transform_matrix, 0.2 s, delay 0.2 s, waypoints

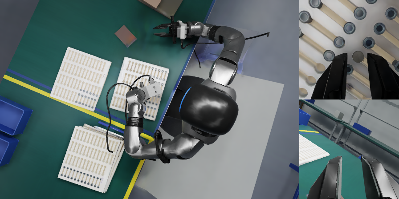R 270 -221 158, 83 53 19, 40 -79 46, 17. L 203 14 28, -24 -24 -94, -69 72 0, 18. Camera 175 62 1099, 1 -3 -100, -91 -41 0
right matrix: -0.395 0.400 0.827 0.270 0.302 -0.794 0.528 -0.221 0.868 0.458 0.193 0.158; gripper: 0.017
left matrix: -0.679 -0.693 -0.243 0.203 -0.651 0.721 -0.236 0.014 0.338 -0.002 -0.941 0.028; gripper: 0.018

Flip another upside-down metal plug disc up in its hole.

right matrix: -0.395 0.401 0.826 0.271 0.300 -0.794 0.529 -0.222 0.868 0.457 0.193 0.159; gripper: 0.018
left matrix: -0.682 -0.689 -0.245 0.201 -0.647 0.725 -0.235 0.013 0.339 -0.002 -0.941 0.027; gripper: 0.003
